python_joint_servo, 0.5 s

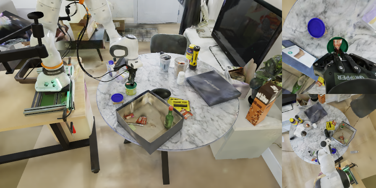R joints -2 24 -8 -136 -2 162 18, 483 -102 85, -3 -7 -100, 44 89 -8, 16. Camera 307 -1080 907, 17 71 -68, 97 -24 -1
arm.servo_j([-0.036, 0.426, -0.139, -2.371, -0.033, 2.822, 0.319])
arm.gripper.move(0.016)

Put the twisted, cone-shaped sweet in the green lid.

arm.servo_j([-0.042, 0.437, -0.139, -2.349, -0.015, 2.806, 0.312])
arm.gripper.move(0.000)
